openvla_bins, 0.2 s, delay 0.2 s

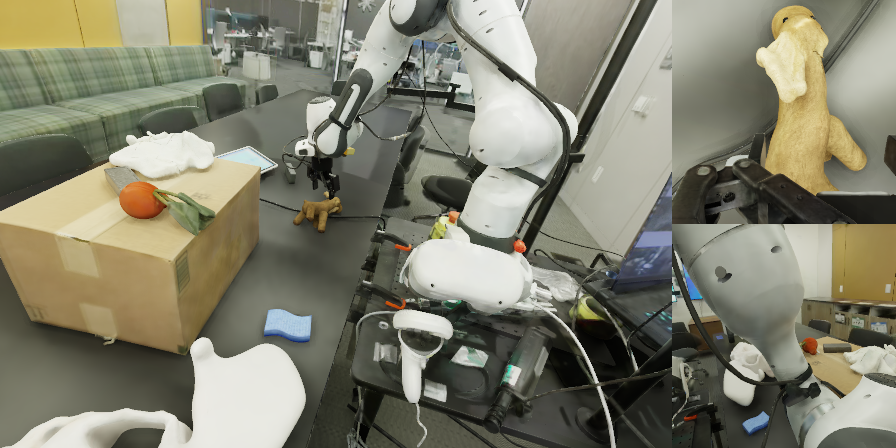R -46 -111 1202, 1 77 64, 68 46 -57, 87. Camera 651, 14 -84 -52

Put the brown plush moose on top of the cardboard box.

128 136 135 128 128 128 255
